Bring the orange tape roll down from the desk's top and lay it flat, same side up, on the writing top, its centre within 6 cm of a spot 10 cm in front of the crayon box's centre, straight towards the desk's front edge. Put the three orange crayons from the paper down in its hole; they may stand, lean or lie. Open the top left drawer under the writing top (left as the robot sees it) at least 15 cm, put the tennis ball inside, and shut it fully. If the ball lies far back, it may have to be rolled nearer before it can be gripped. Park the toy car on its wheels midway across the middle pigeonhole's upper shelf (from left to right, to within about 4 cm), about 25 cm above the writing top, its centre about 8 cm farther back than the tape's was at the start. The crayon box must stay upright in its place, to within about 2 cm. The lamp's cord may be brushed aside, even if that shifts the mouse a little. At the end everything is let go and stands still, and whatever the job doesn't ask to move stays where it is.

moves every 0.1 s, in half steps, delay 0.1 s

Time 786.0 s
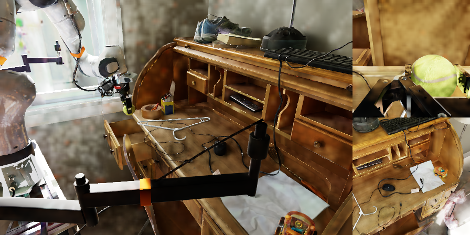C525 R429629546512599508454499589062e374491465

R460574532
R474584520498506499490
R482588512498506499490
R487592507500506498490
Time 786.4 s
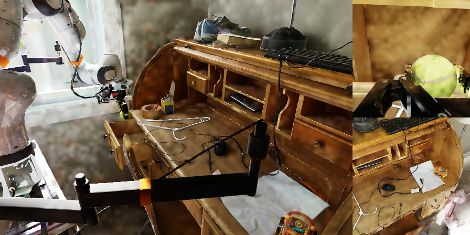C525 R424641551512599507453500588062e374498473

R492570502500506500490
R496572499500506500490
R500574498500506500490
R500582498500506502490
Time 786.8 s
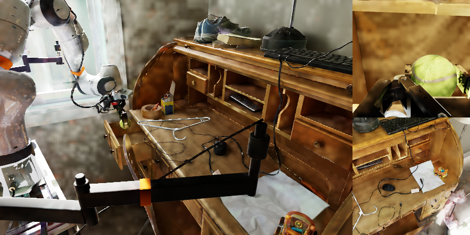C525 R423653551513599507453500588062e375505479

R500566498
R500572498
R500570500
R500570500
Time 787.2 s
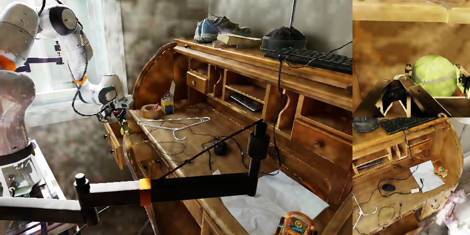C525 R423665551512599507454500589062e378513484

R500566500
R500544500
R500534500
R500526500
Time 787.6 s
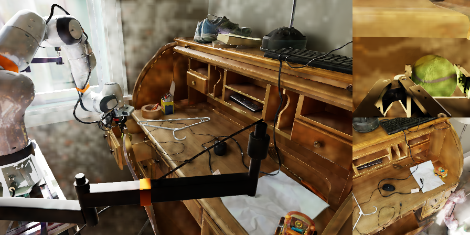C525 R423675551512599507454500589062e380521488

R500520498
R500518498
R499516496
R499514496
